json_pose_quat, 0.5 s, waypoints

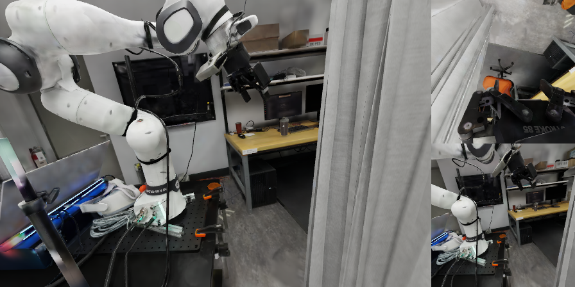R 385 -23 441, 44 24 -86, -47 88 1, 87. Camera 295 -533 468, -11 95 -28, 99 7 -13
{"arm": {"position": [0.385, -0.023, 0.441], "rotation": [0.252, -0.234, 0.937, 0.067], "gripper": 0.087}}

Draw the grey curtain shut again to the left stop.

{"arm": {"position": [0.463, -0.181, 0.572], "rotation": [0.378, -0.123, 0.916, 0.050]}}
